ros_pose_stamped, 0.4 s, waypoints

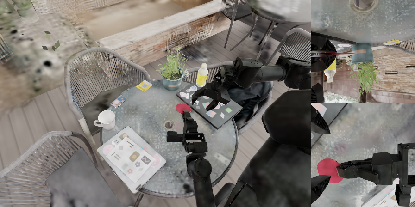R 420 -113 143, 19 39 -90, 70 59 41, 84. L 460 -58 105, 77 -60 -19, 8 -20 98, 3. Camera 110 482 943, 47 -43 -77, -68 -74 0
right_pose: {position: {x: 0.4202, y: -0.1132, z: 0.1434}, orientation: {x: 0.393, y: 0.891, z: 0.226, w: 0.010}}
right_gripper: {position: 0.0844}
left_pose: {position: {x: 0.4598, y: -0.0576, z: 0.1045}, orientation: {x: 0.710, y: 0.302, z: 0.309, w: 0.556}}
left_gripper: {position: 0.0029}

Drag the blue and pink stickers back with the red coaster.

right_pose: {position: {x: 0.4037, y: -0.1012, z: 0.1412}, orientation: {x: 0.395, y: 0.858, z: 0.324, w: 0.046}}
right_gripper: {position: 0.0739}
left_pose: {position: {x: 0.5168, y: -0.0241, z: 0.0951}, orientation: {x: 0.700, y: 0.364, z: 0.322, w: 0.523}}
left_gripper: {position: 0.0000}
